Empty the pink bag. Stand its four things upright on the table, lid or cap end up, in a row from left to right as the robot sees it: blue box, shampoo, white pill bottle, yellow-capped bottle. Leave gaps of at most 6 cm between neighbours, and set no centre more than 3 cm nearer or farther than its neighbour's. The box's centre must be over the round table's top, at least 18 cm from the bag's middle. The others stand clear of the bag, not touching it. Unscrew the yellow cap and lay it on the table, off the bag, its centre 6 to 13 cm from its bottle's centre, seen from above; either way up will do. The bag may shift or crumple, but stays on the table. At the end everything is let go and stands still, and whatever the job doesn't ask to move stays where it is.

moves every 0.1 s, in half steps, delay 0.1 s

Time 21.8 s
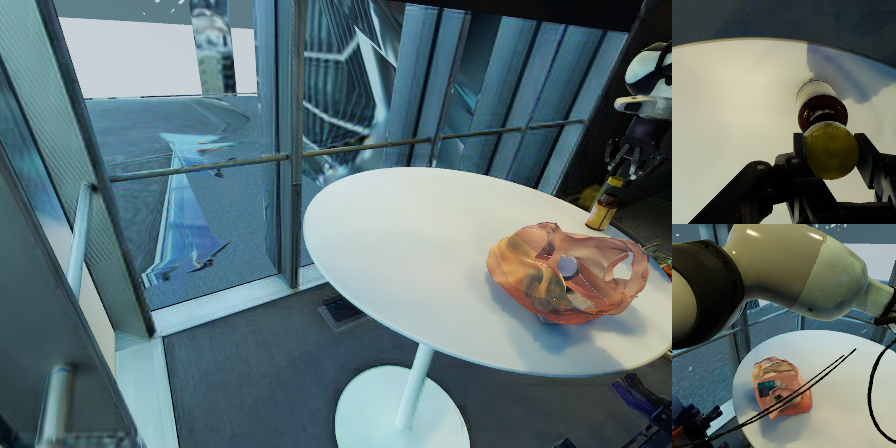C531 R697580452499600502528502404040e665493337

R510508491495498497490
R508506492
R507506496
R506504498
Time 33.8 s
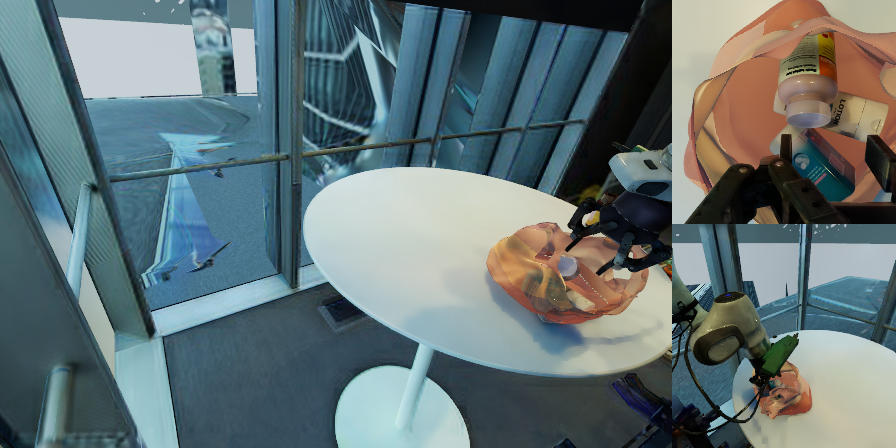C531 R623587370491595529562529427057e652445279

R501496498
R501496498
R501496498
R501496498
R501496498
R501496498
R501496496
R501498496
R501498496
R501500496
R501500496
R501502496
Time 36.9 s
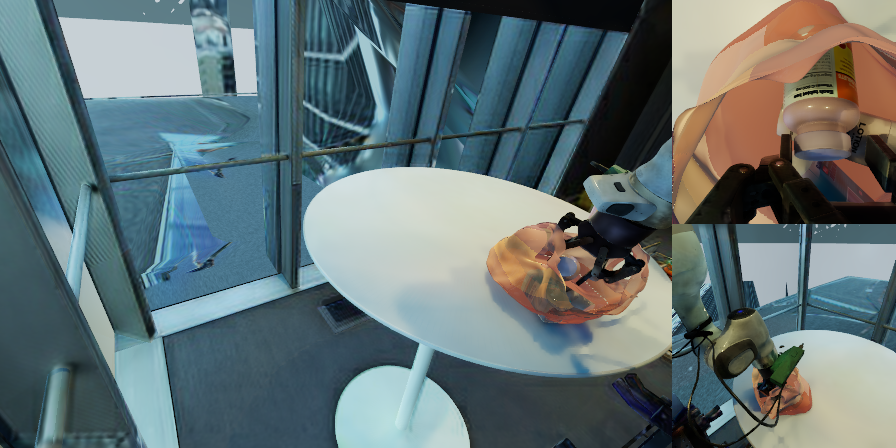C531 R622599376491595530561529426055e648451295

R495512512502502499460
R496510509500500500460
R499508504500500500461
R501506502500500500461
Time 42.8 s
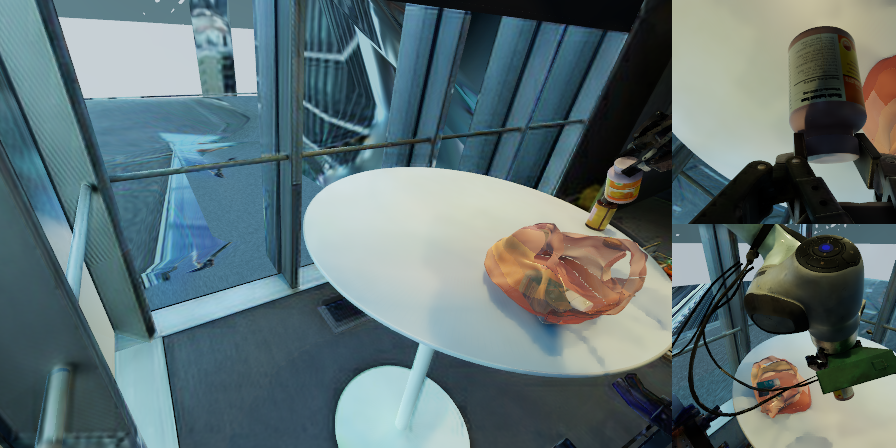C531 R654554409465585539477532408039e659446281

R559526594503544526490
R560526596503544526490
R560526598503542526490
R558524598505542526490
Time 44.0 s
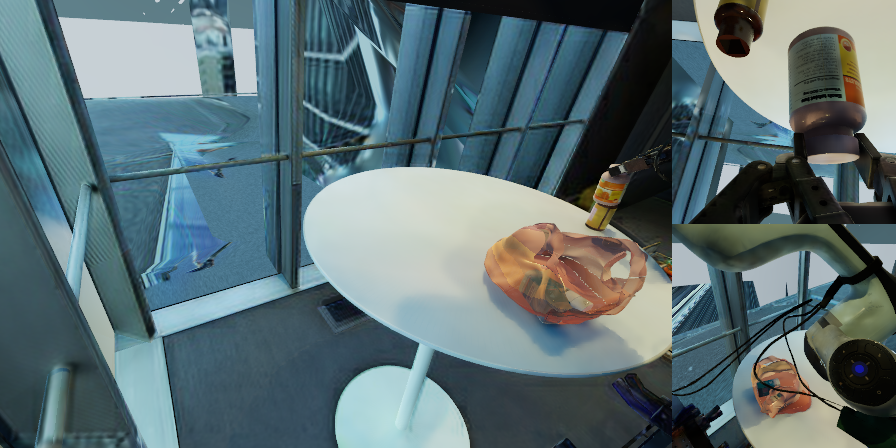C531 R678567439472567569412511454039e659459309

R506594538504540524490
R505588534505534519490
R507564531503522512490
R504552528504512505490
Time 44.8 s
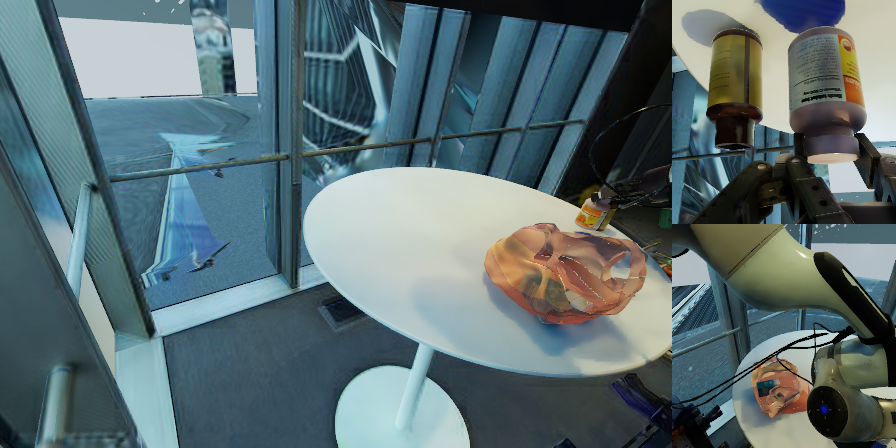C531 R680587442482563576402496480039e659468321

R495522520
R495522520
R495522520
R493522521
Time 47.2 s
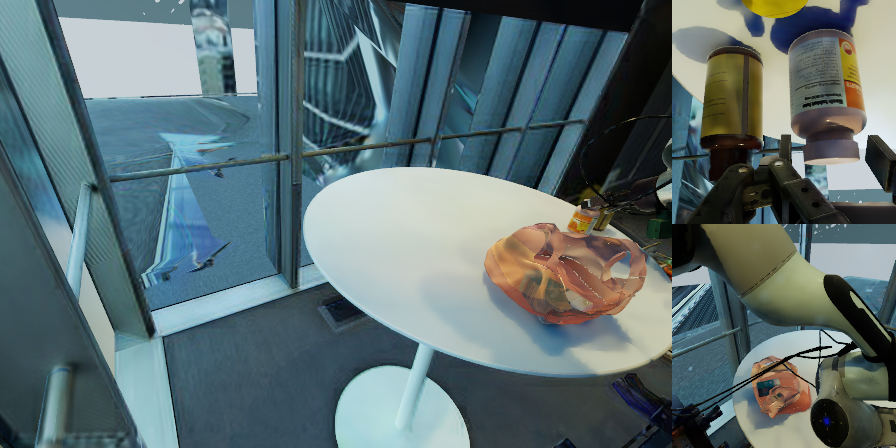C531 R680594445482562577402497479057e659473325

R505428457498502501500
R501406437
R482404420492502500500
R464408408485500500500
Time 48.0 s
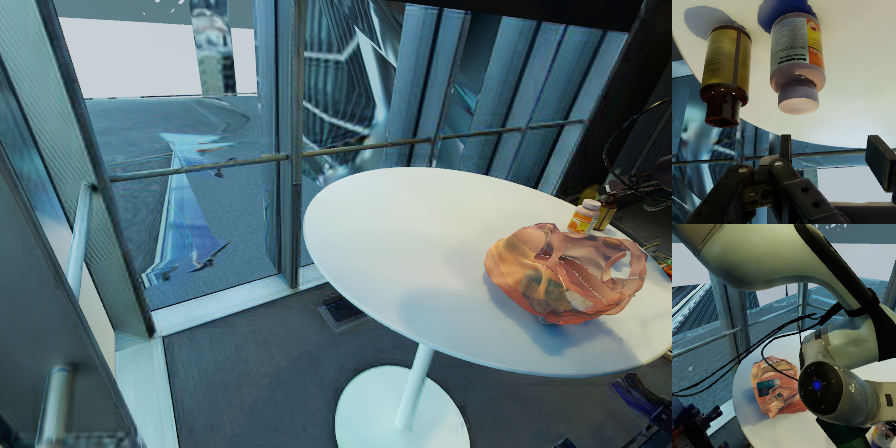C531 R676578434481568571403499475057e658460312

R429454399476498494500
R433456398476498494500
R432460396476500494500
R432464396478500494500
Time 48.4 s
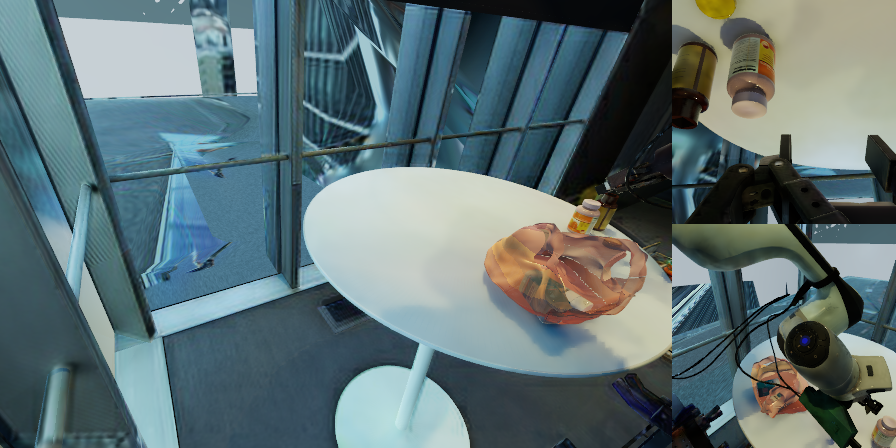C531 R666574424481577561404499470057e656454303

R431470394478500494500
R433474394478500494500
R438478395480502495500
R440480396480502495500
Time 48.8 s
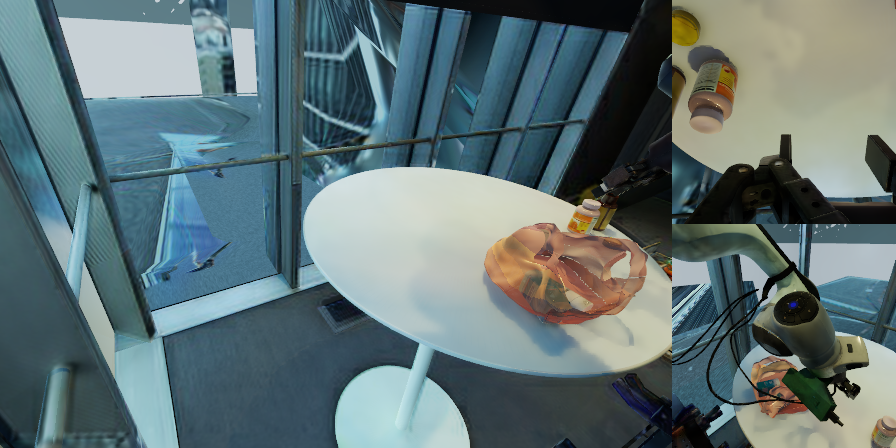C531 R655572413482585550406500466057e654450293

R441480398482502497500
R437480399481502497500
R434482398481500499500
R435482400479500500500
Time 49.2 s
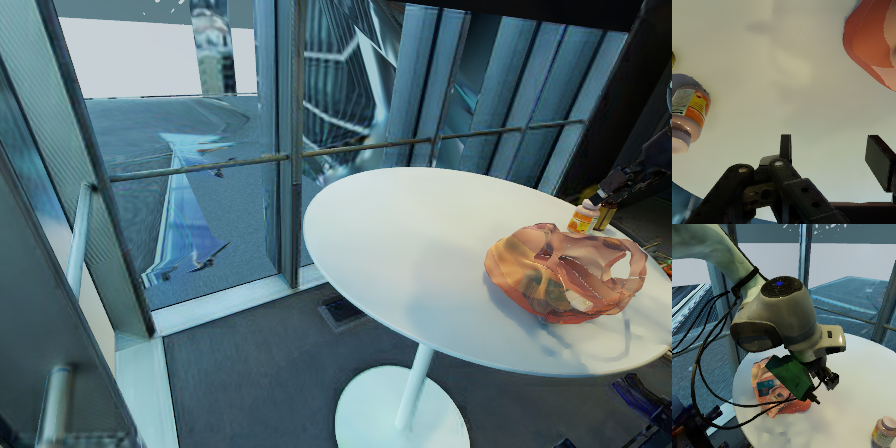C531 R646572402485591540407501464057e654447285

R434480402479500498500
R432480405479500498500
R431480407481500497500
R433482408481500497500
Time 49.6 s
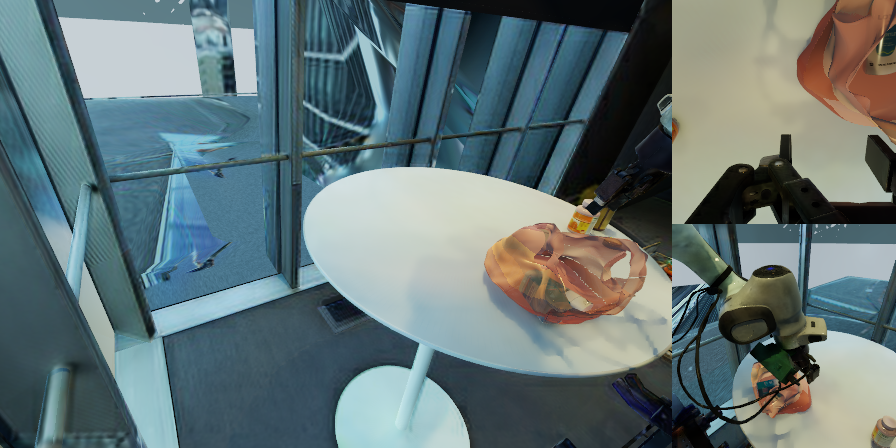C531 R637571390487595528408499461057e655445277

R436486410481500497500
R436492412480498495500
R439512421478498496500
R442532431478498494500
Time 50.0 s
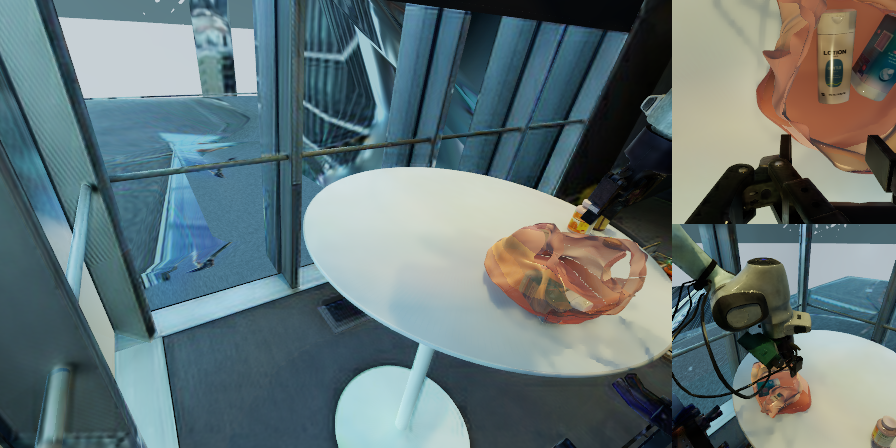C531 R627572379489598517409497458057e655444273

R452556447478498494500
R461574463479498493500
R473580478484500496500
R481576493489502497500
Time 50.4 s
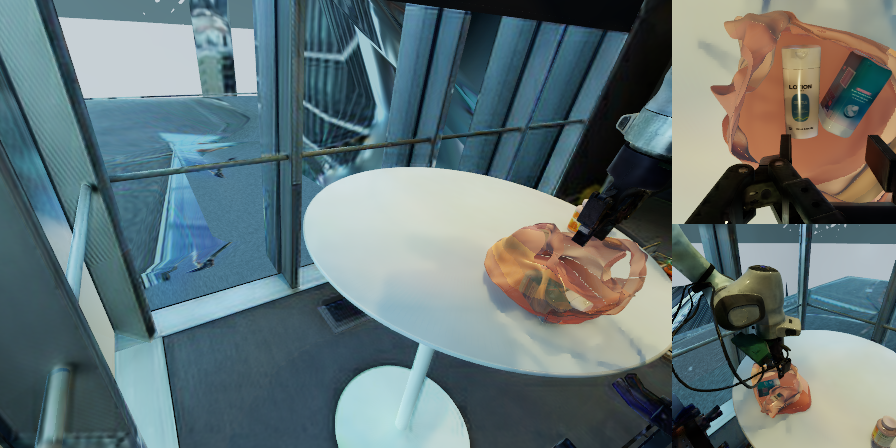C531 R621579371492599506411495455057e653445276

R484564502495504497500
R486542508
R486532508
R488524508
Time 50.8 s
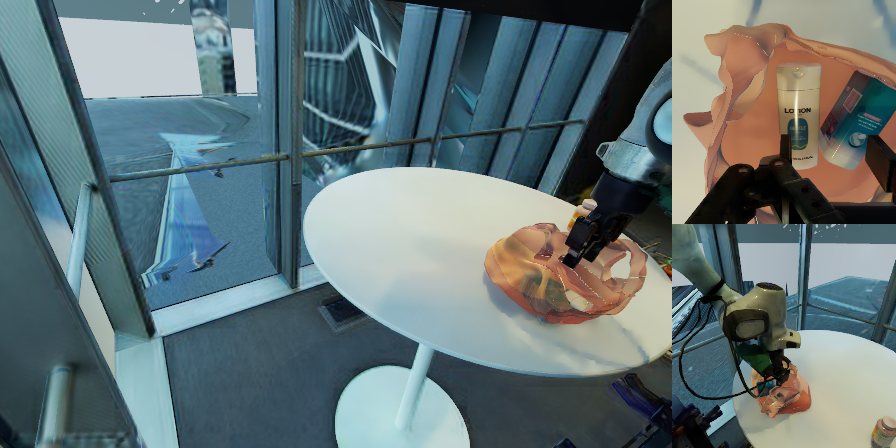C531 R620589370494600501411495454057e650447285

R489520507504504501500
R489518507504504501500
R489518507504504501500
R489516507504504501500
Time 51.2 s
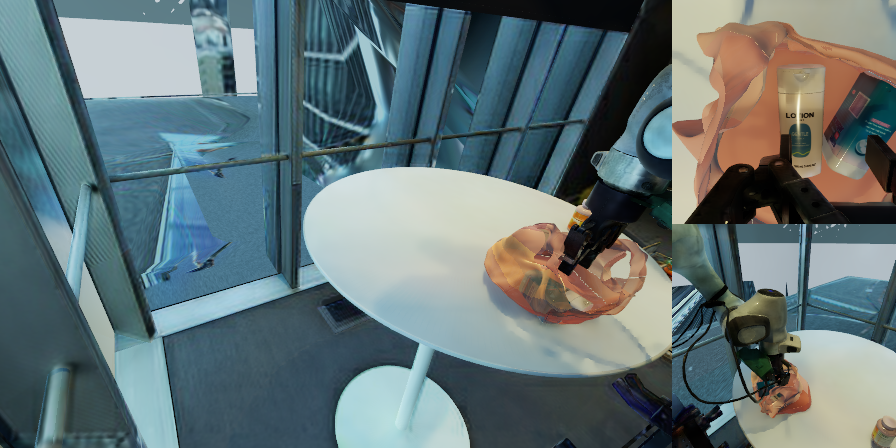C531 R620593370494600501411495454057e649448288

R491516507502504501500
R491514507
R489508507505504503500
R489502507505504503500
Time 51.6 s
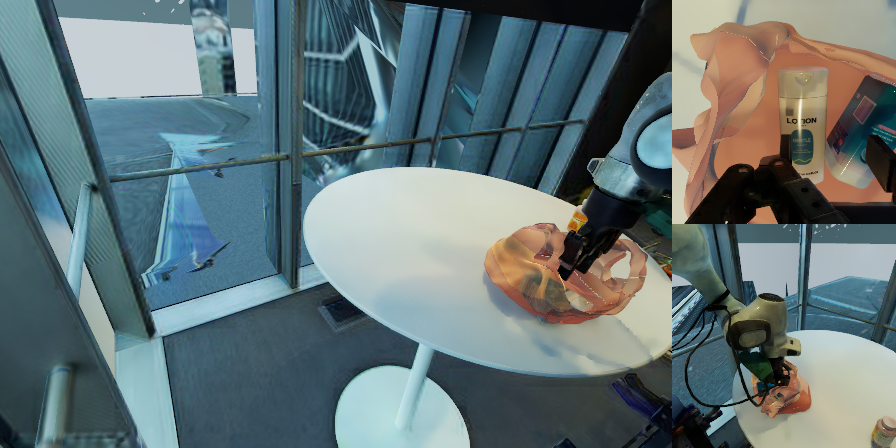C531 R620596370494600500411495454057e648449291

R491498507505504503500
R491496505505504503500
R491494505505504503500
R491494505505504503500
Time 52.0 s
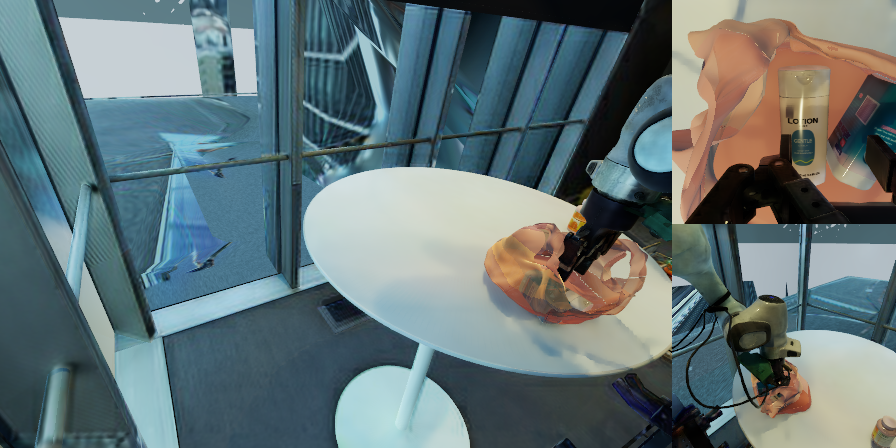C531 R620597371494600501411495454057e648449292

R492496500
R493496498
R495498495
R498498494
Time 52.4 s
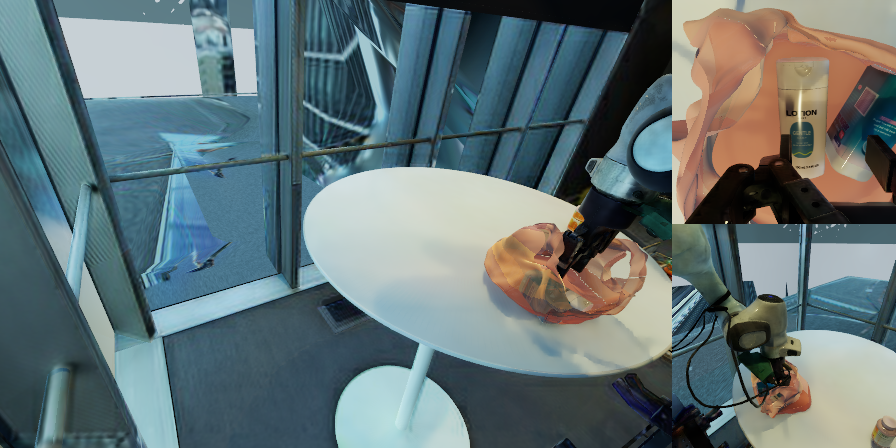C531 R619597372493600502411495455057e648449291

R500498494
R503498495
R503496497
R504496499
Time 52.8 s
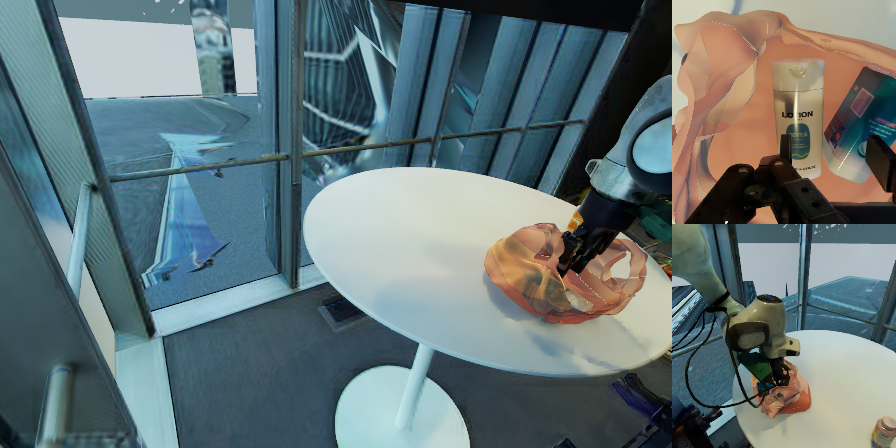C531 R619597371493600503410495456057e647449291

R504496499
R502496499
R502496499
hold
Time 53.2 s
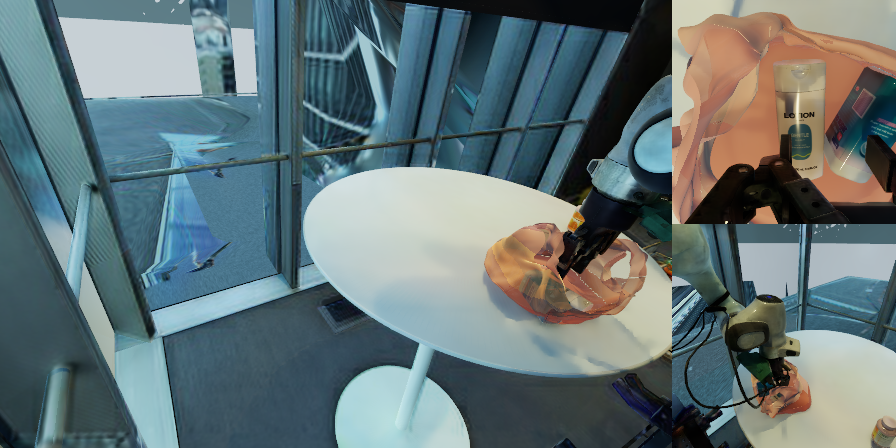C531 R619597371493600503410495456057e648449291

hold
hold
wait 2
R506518498499498504500
R514536498501496510500
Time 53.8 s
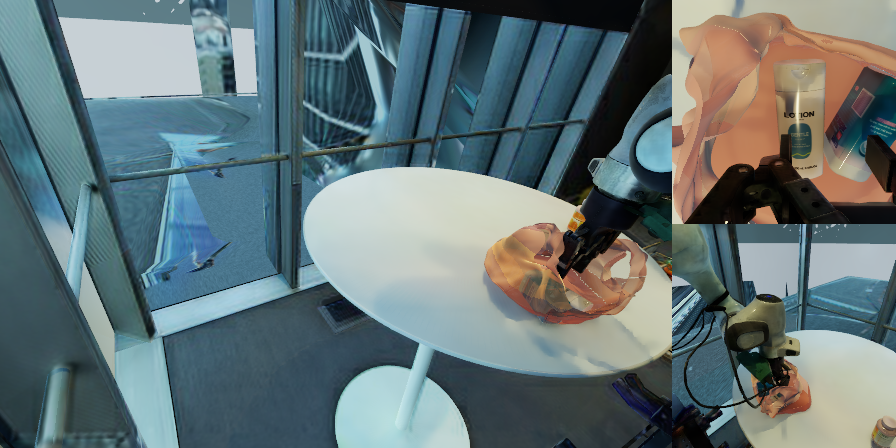C531 R619596371493600503410495456057e648449291

R521556500503492518500
R528574505505490519500
R525580508514492519500
R517580510522496519500
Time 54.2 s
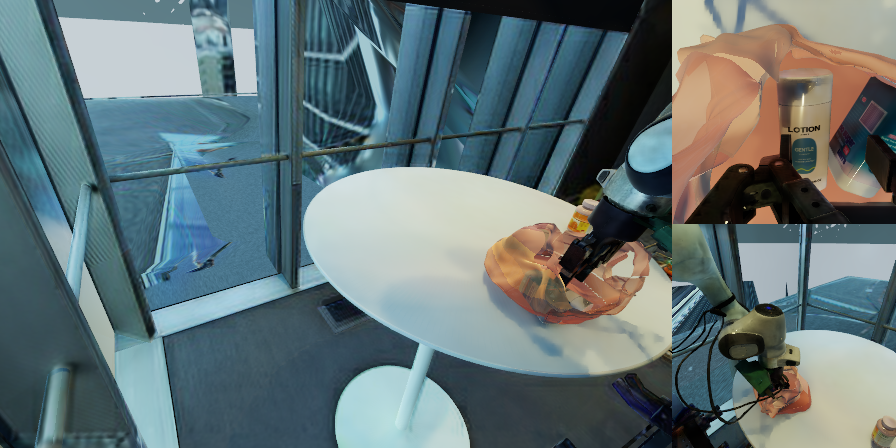C531 R622601370484599505412488455058e648450293

R500500500500500500500
R500500500
R504498501
R504500501
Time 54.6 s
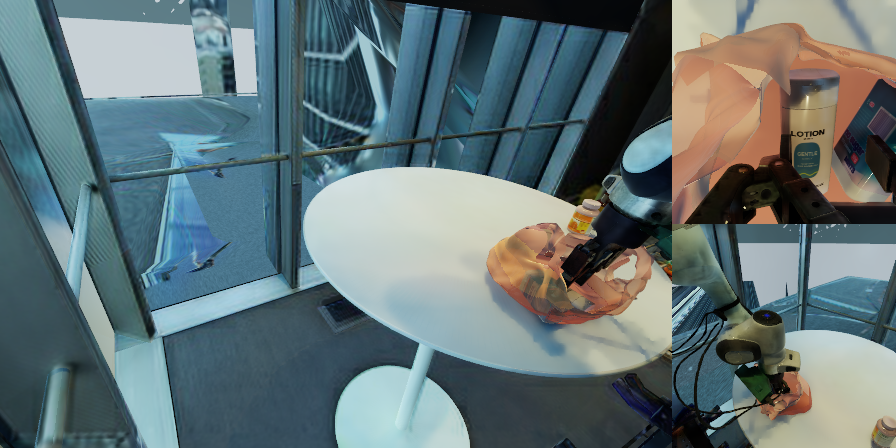C531 R622603370482598507412487455057e648451295

hold
hold
hold
R510504499498498501500
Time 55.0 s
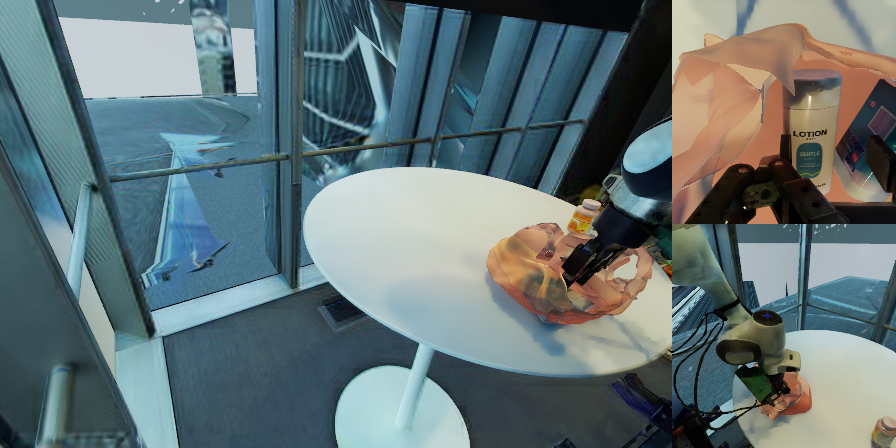C531 R623603370482598507412487455057e648451295

R519508501
R519520501499498504500
R516530500502498506500
R509542502508498508500
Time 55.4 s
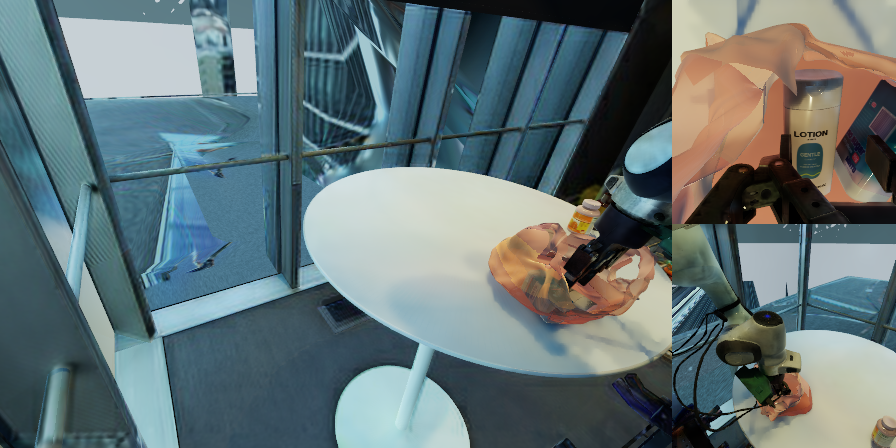C531 R624603370482598507412487455057e649451296

R504552505513500509500
R500556506522500511500
R500558508527502513500
R502546508519500509500
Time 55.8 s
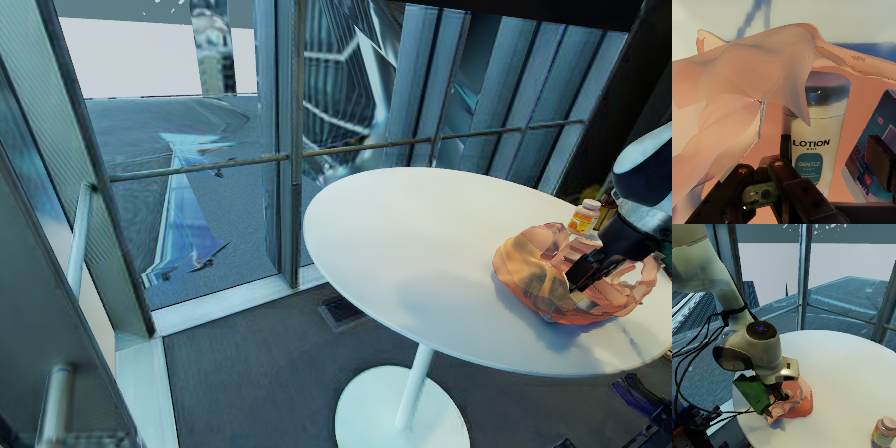C531 R625607371478596514412486455057e651453300

R501536504510500508500
R497530503502500508500
R492524502500500506500
R488520501499500504460
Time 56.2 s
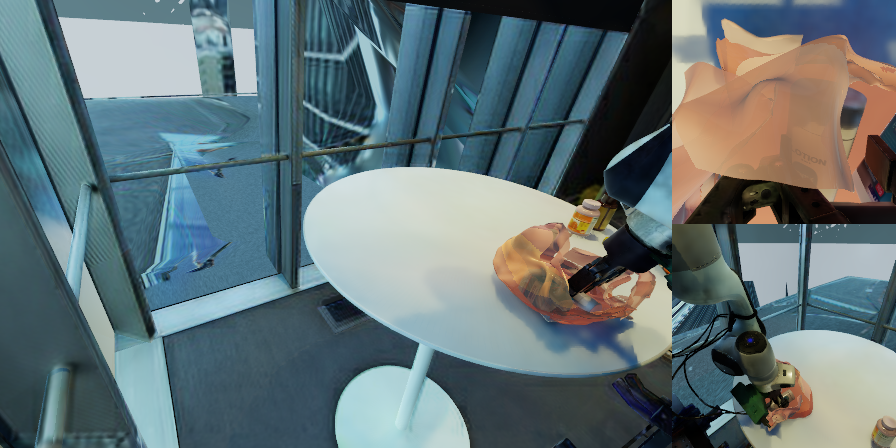C531 R626610371476595521412488454057e659457307

R487518499499500504460
R488514501499498504460
R493510504499498502460
R498504507501500502466
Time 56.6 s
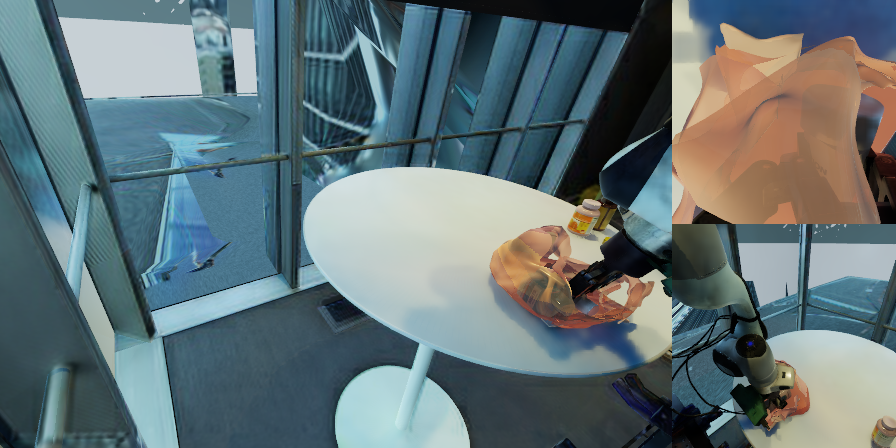C531 R625612371474595520412486454032e662458309

R501504504500500500469
R501482504496500499469
R500460506491498496469
R495434505483498492490
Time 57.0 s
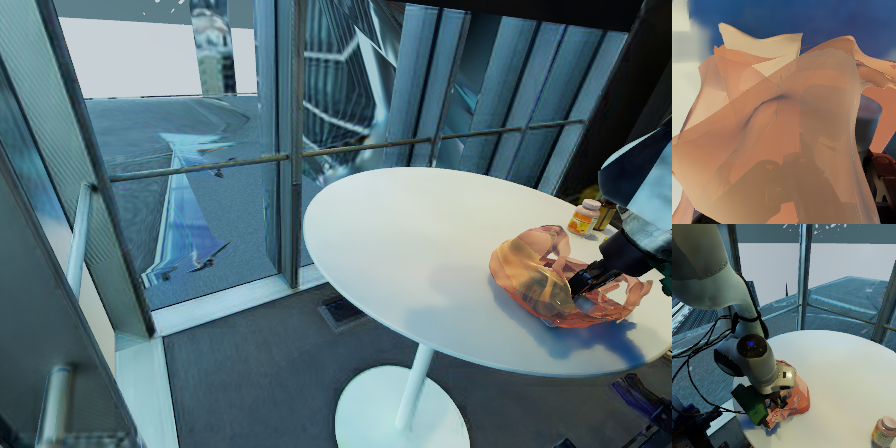C531 R625612371474595519412485454031e660458308

R494430502485500490490
R489402497482500486490
R485376490475500484490
R486356485466500480490
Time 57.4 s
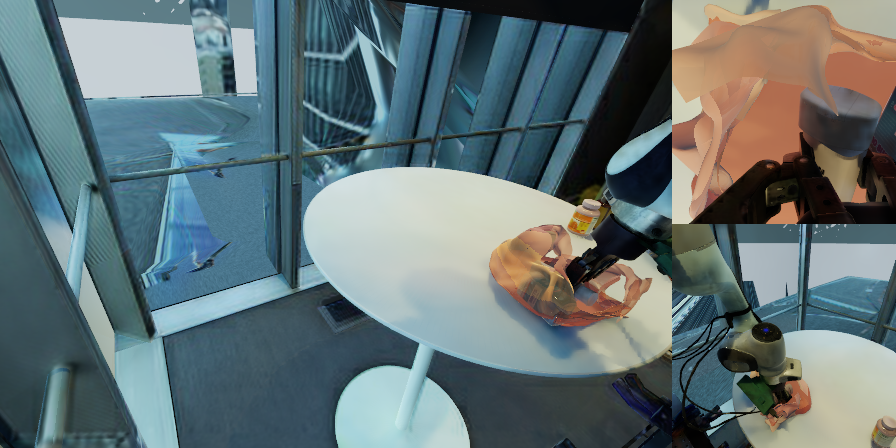C531 R623607372478597509414485452031e651453301

R498334486463500477490
R511322487463502477490
R525320487465502477490
R535324484466502474490
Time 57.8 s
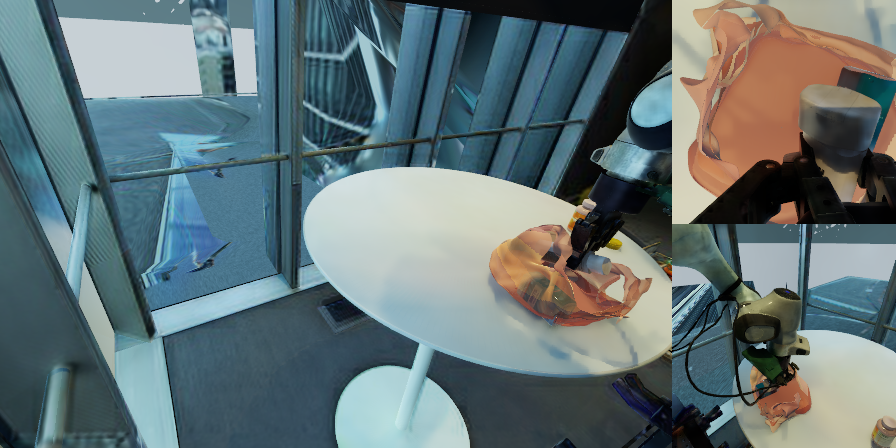C531 R621588371486598489414483452031e650448289

R532370487478502479490
R525416491488504485490
R518454491494506487490
R517474487497506488490
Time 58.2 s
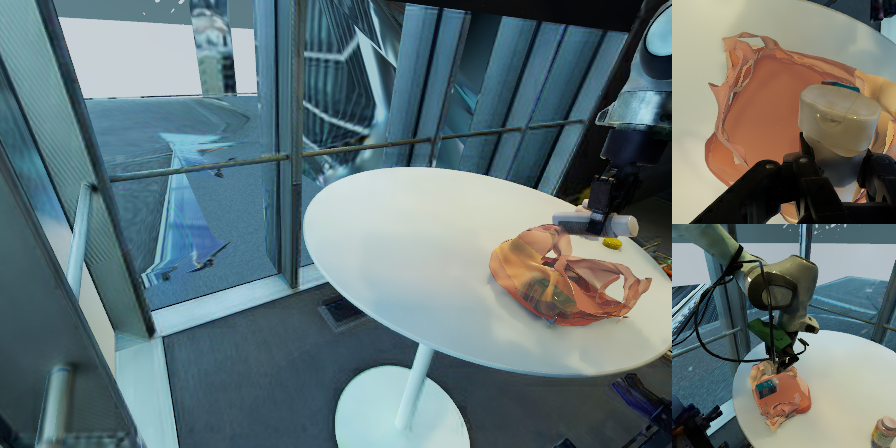C531 R623572371492597478414482452031e652447284

R518478489499506490490
R516476491499504490490
R512476492500504492490
R507478494501504496490
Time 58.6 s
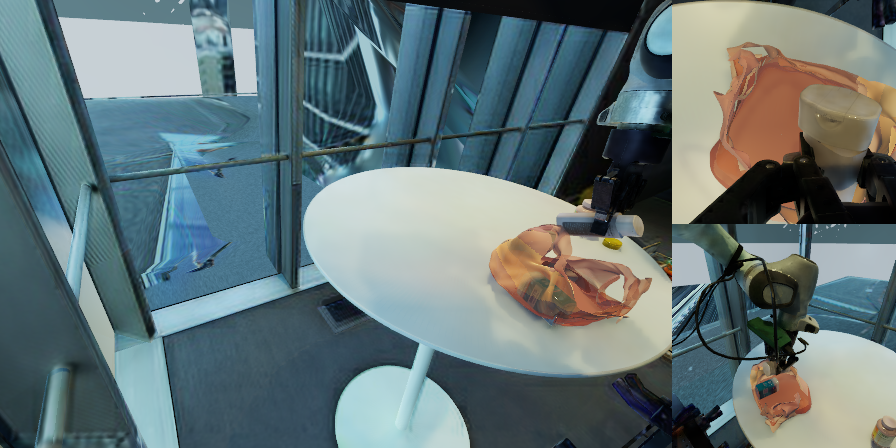C531 R625571370495597477413484453031e652446284

R503482495
R503490497
R503498497
R501504498
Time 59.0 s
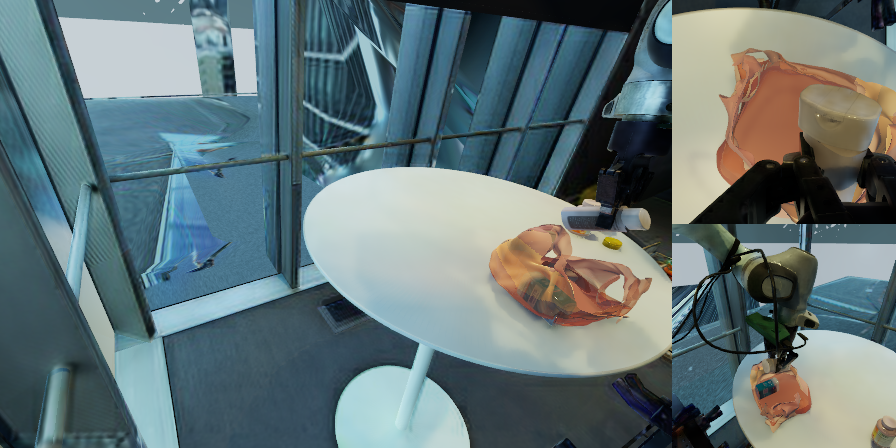C531 R625568370496597477412486455031e652446282

R501508496
R499508496
R499506498
R498504501
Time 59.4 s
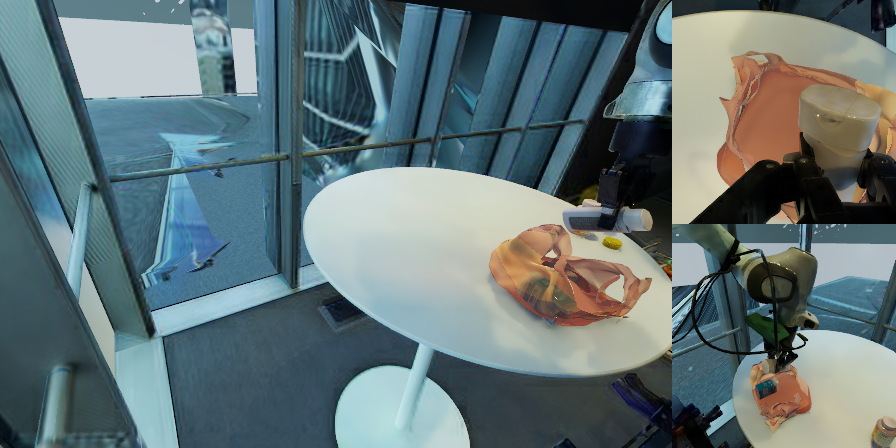C531 R625568369496597477412486455031e652446282

R499502502
R497502505
R497502505
R497502505
R497502505
R499502502
hold
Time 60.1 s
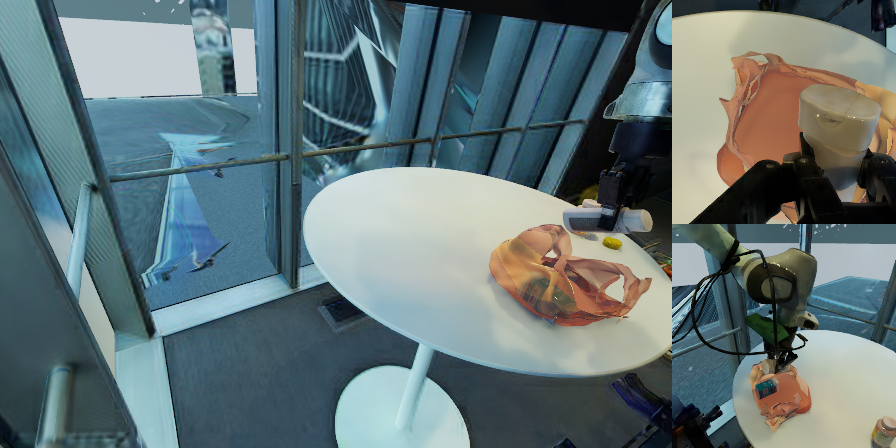C531 R625569369496597477412486455031e652446282

hold
hold
R511494518498492492490
R523486537494486487490
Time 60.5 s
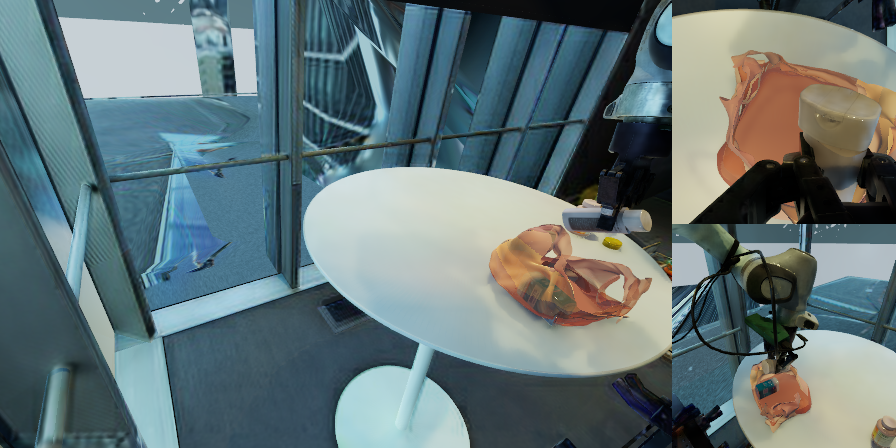C531 R625569369496597477412486455031e652446282

R537478558490478480490
R543472573485474475490
R548470582480472472490
R551472588480472472490
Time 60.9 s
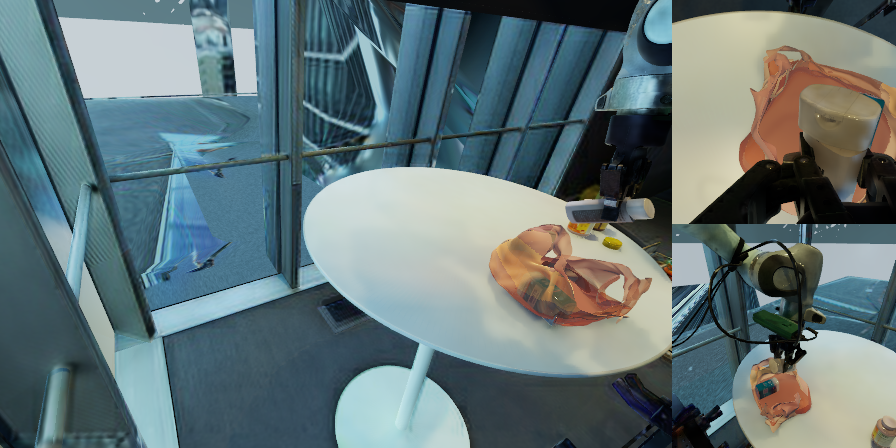C531 R630566375508597476416493446031e651447286

R552474589479472470490
R552476589479472470490
R552478589479472470490
R552482589479472468490
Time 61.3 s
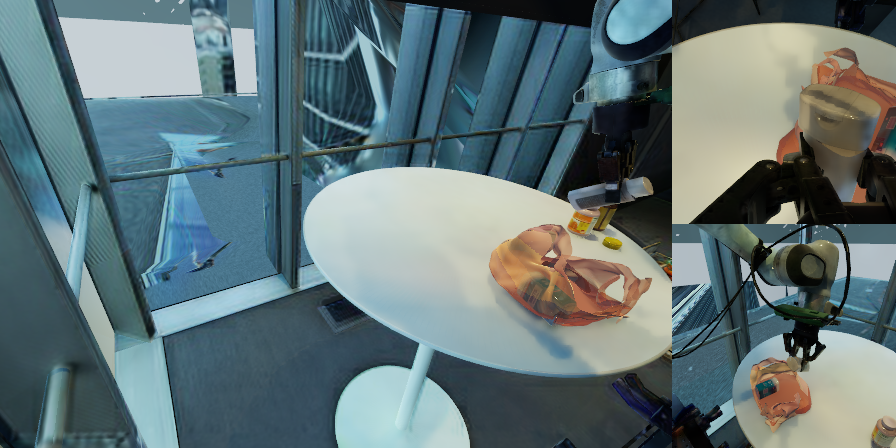C531 R638562387524593472424501435031e648452298

R554488591479472468490
R557492592479472468490
R557500592479472468490
R557506592479472468490
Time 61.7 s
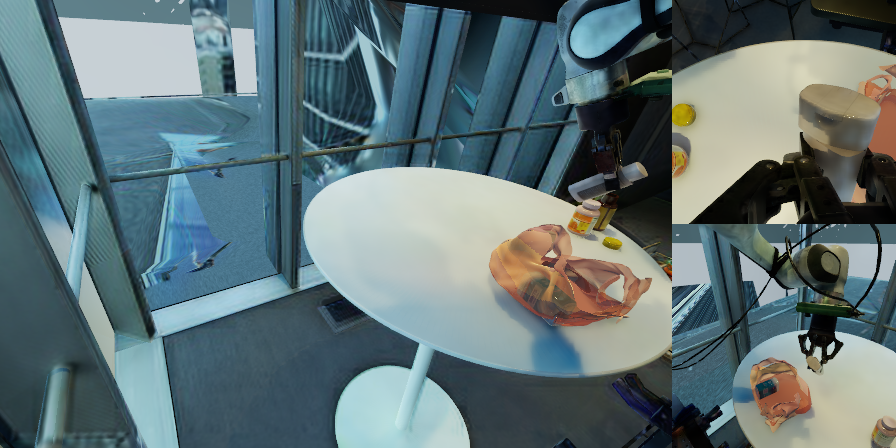C531 R645561398542586471435506424030e644459309

R556510590479474468490
R555514588479474468490
R555516588481474468490
R555516588481474468490
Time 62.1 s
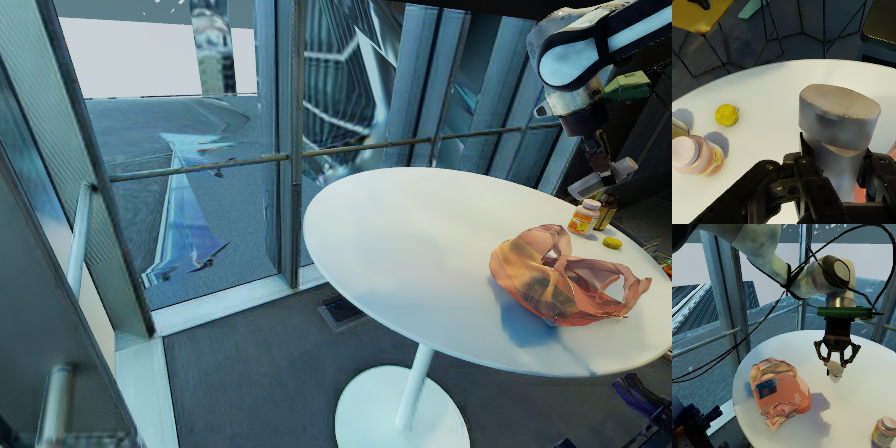C531 R653563410558577472448508415030e640469320

R555516587480474466490
R554516585480476466490
R551526581480474464490
R550534575480474464490
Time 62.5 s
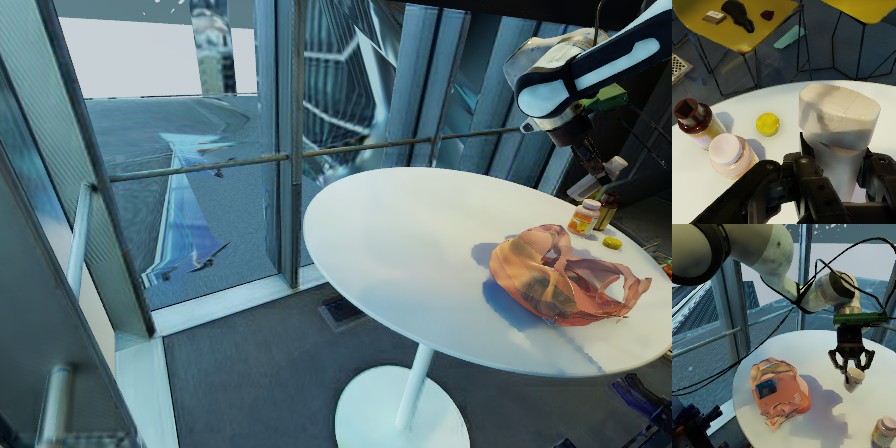C531 R661567422572566477462509408030e636481328

R542550563479472462490
R535562553481472462490
R526572541482472464490
R519578532484472465490
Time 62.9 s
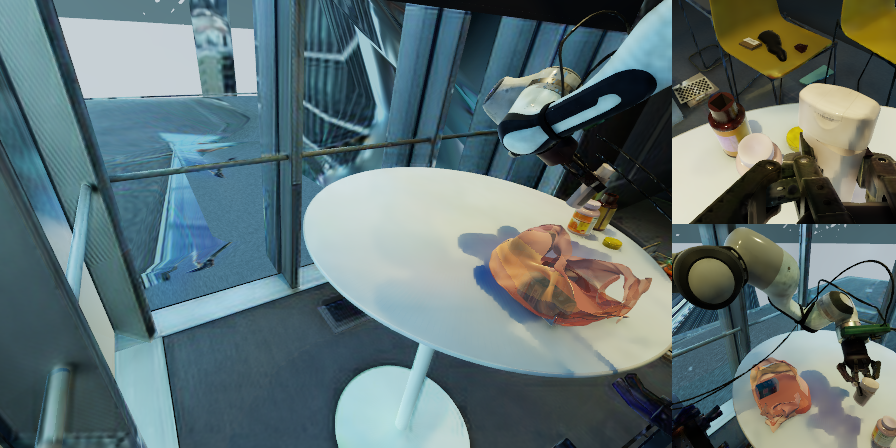C531 R666576430584551483478505403030e632493334

R516576527486474471490
R515568523489478474490
R513544517491486482490
R514534515494492487490
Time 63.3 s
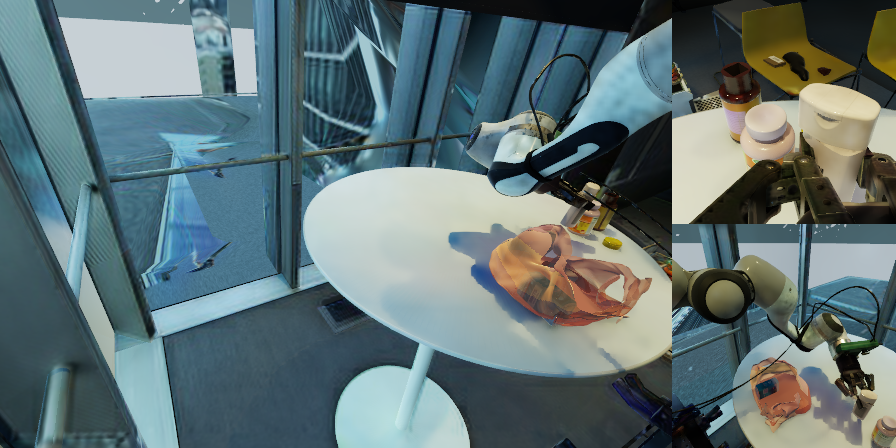C531 R667589432592539492491501400030e628503336

R512526513497496490490
R512524513498496492490
R511516511498498492490
R510514512500498494490
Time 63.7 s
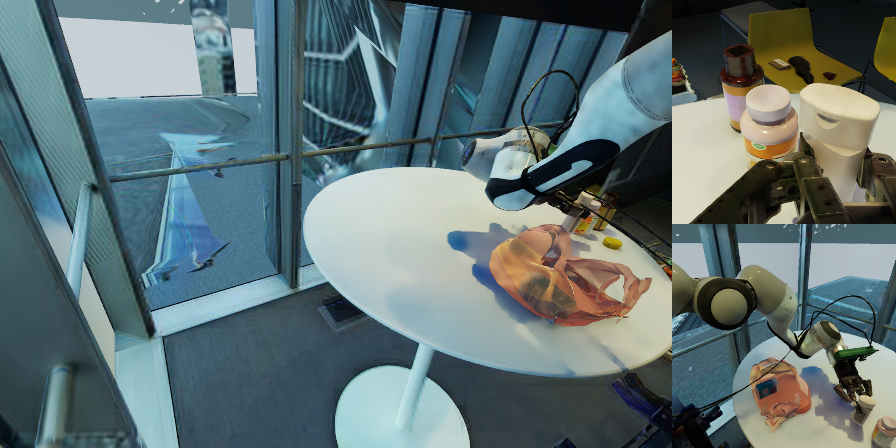C531 R668594433593537494494499400030e627507337

R509512510500500494490
R509514510
R509516510
R508518508
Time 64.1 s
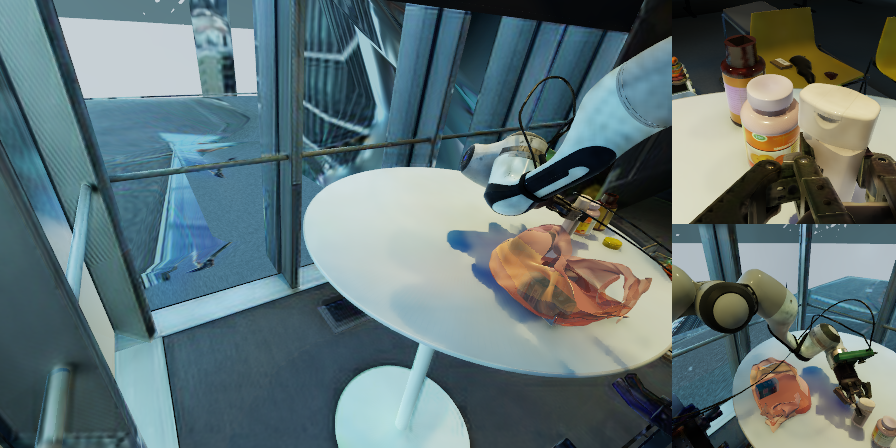C531 R668597433593536494494499400030e627509337

R510518508
R510512506
R510512506
R510512506
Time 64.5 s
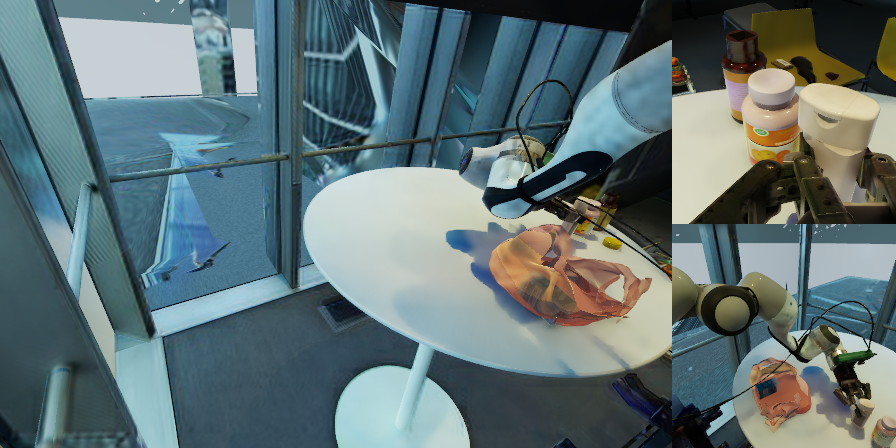C531 R668598434593535495495499400030e627511337

R510512506
R510512506
R510512506
R509512504
R509510502
R508510500
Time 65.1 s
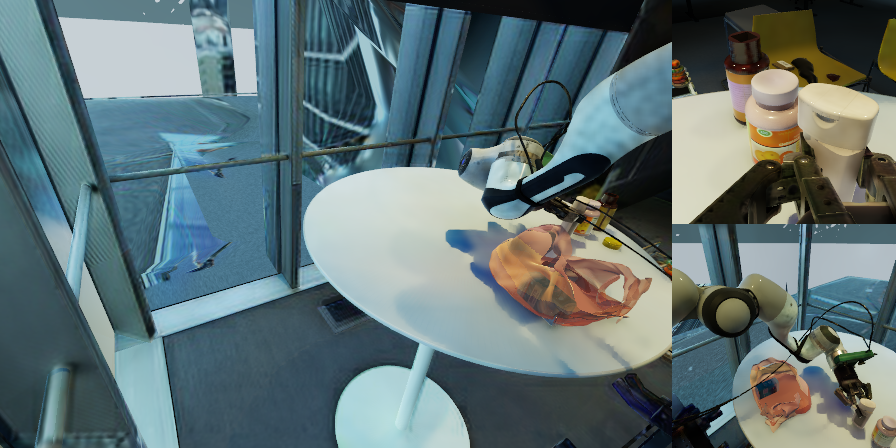C531 R668598434594535495495500400030e627512337

R508510498
R508510498
R508510498
R504506499498502501535
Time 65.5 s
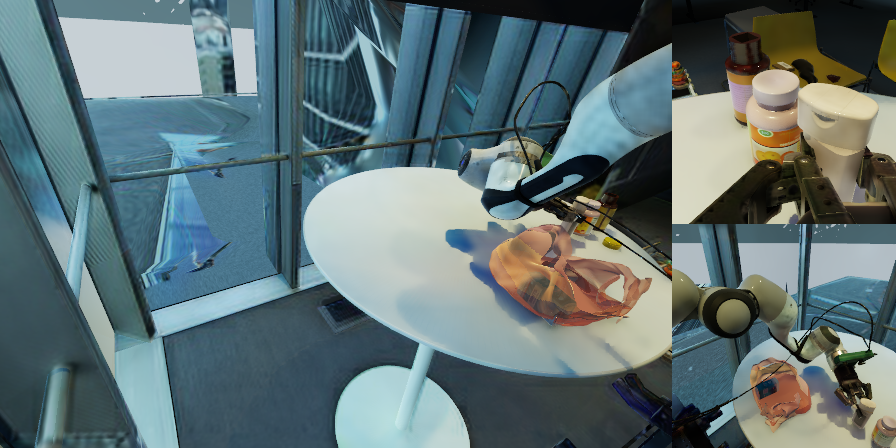C531 R668598434594534495495500400030e627513337

R500500500498502501535
R500500500498502501535
R499500498498502501525
R485480498498502501515
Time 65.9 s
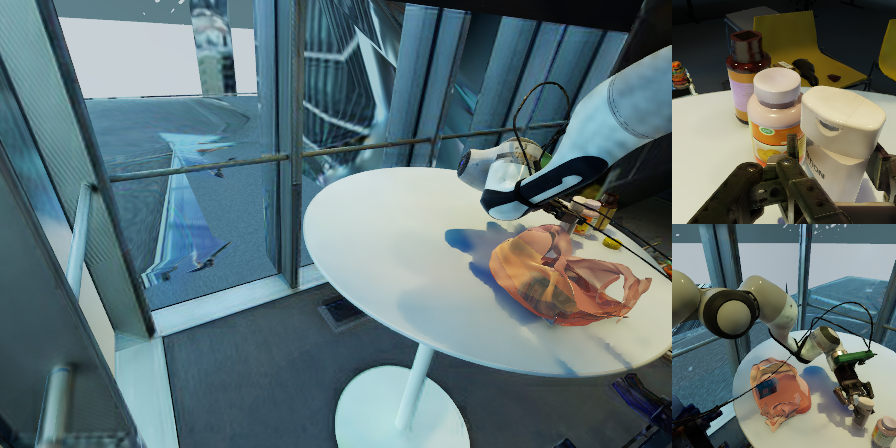C531 R668598435594534495495500400054e626513338

R470460498498502501506
R453436488499506502500
R443418474500512506500
R445414451499522513500
